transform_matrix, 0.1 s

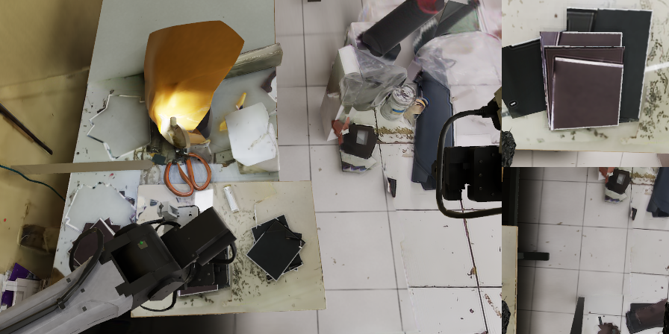R 271 -348 305, 46 3 -89, 1 -100 -2, 94. L 186 72 110, 16 -5 -99, 4 -100 6, 94. Camera 74 -30 799, 40 -2 -92, -4 -100 0
right matrix: 0.890 0.007 0.455 0.271 -0.005 -1.000 0.026 -0.348 0.455 -0.025 -0.890 0.305; gripper: 0.094
left matrix: 0.986 0.036 0.165 0.186 0.045 -0.998 -0.049 0.072 0.163 0.056 -0.985 0.110; gripper: 0.094

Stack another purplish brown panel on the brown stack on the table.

right matrix: 0.890 0.008 0.456 0.271 -0.005 -1.000 0.026 -0.348 0.456 -0.025 -0.890 0.305
left matrix: 0.981 0.056 0.183 0.191 0.057 -0.998 0.003 0.075 0.183 0.007 -0.983 0.109
